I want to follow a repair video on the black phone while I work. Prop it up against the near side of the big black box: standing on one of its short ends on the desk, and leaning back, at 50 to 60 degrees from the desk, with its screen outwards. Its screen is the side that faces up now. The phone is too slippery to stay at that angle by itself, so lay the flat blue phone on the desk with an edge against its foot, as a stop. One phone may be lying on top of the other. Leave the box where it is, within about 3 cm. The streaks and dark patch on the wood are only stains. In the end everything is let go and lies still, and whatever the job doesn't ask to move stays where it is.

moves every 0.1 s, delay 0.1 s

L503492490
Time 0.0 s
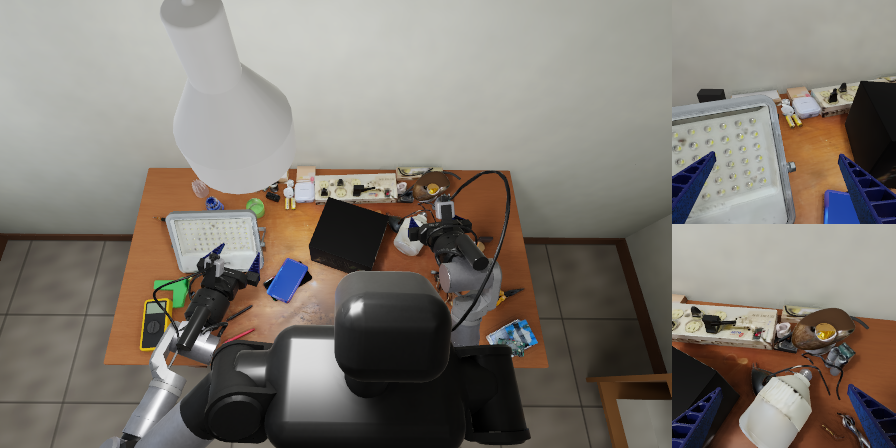C566 R567749369489556582599499515104e576747264 L434752346527526593596499472104e404707219

L505484480
L510495474497501501500
L515510472494502503500
L516517473492502503500
L517521478490502503500
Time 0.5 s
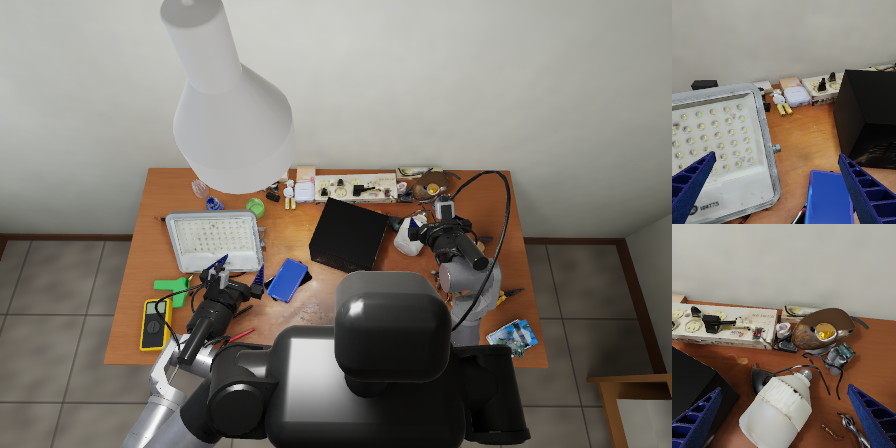C566 R567749369489556582599499515104e576747264 L438752335528532591596500471104e406701213

L517526482488502505500
L517525485489503505500
L518525490490503504500
L518529492489503505500
L517527493489503505500
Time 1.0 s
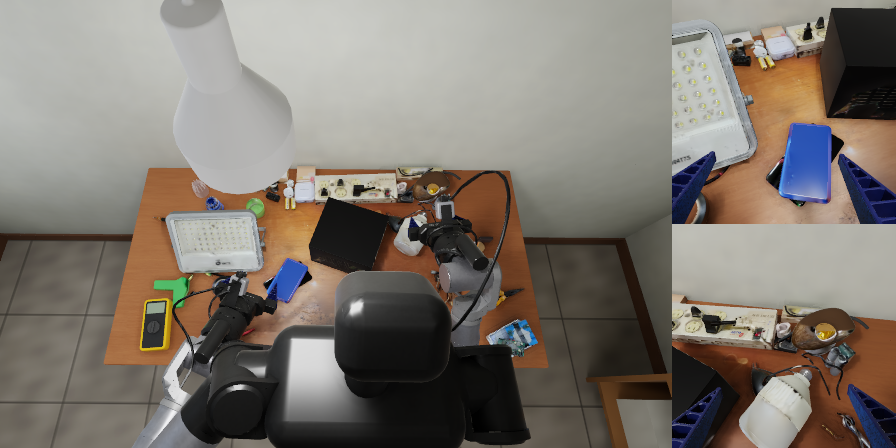C566 R567749369489556582599499515104e576747264 L446766327527552581594502467104e408704213

L517528497489504505500
L517531500488504505500
L515528502489503504500
L514527506488503504500
L513529509487503505500
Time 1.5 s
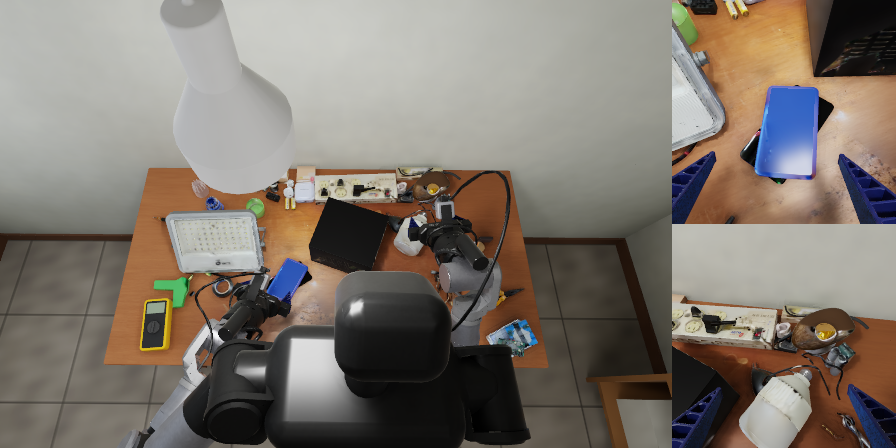C566 R567749369489556582599499515104e576747264 L454781326526571565592502461104e408717223

L511522510490503504500
L509519510491502504500
L507517510490502504500
L507514510491503504500
L504511509493502503500
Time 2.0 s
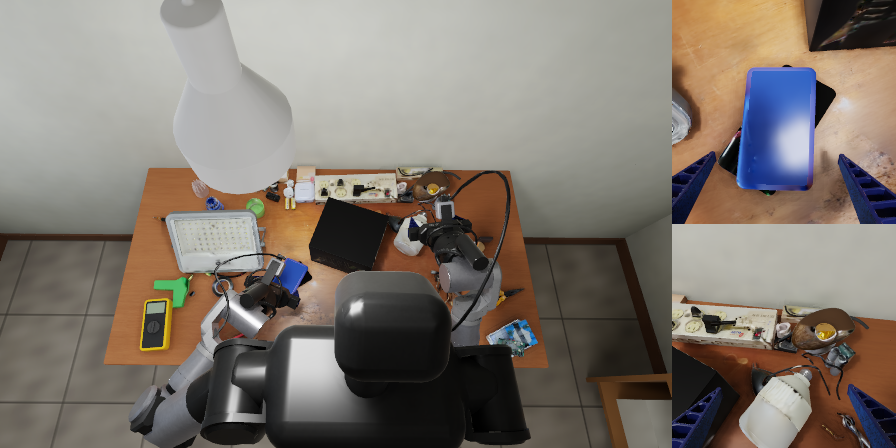C566 R567749369489556582599499515104e576747264 L458792330523584549590501456104e408728242

L502506504497501501500
L501506503497501502500
L500508502495501502500
L501507504495501502500
L500506503496501502500
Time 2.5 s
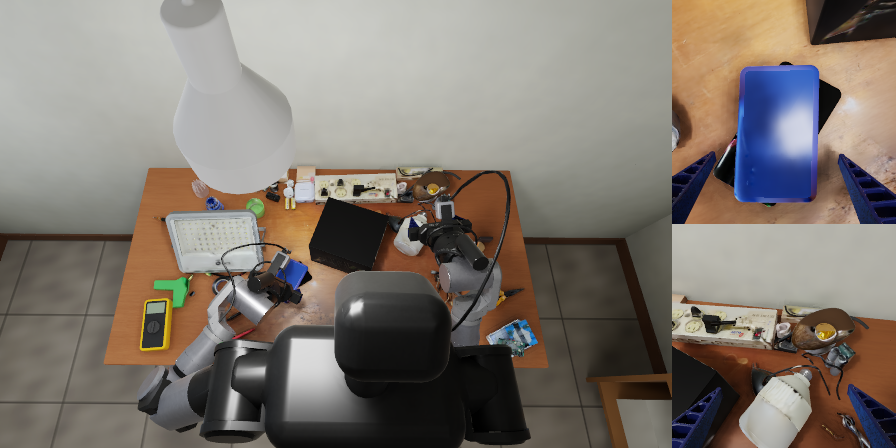C566 R567749369489556582599499515104e576747264 L459795332521589541589501455104e409731252

L502506503496501502500
L501506503495501502500
L501505503496501501500
L500503502
hold
